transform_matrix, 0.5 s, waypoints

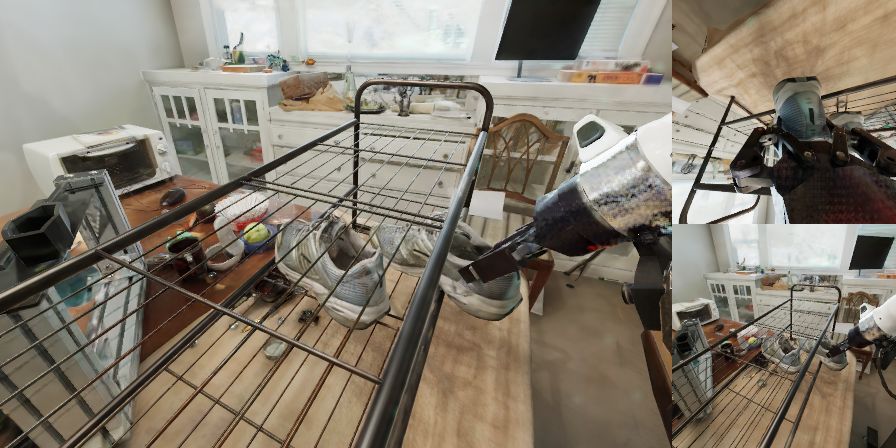R 436 66 216, 54 -22 -81, 36 93 -1, 70. Camera 431 454 483, 46 -72 -52, -85 -53 -1
matrix: -0.760 0.356 0.545 0.436 0.281 0.935 -0.218 0.066 -0.587 -0.013 -0.810 0.216; gripper: 0.070

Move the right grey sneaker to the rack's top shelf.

matrix: -0.621 0.656 0.429 0.334 0.489 0.752 -0.442 0.089 -0.613 -0.065 -0.788 0.259; gripper: 0.032
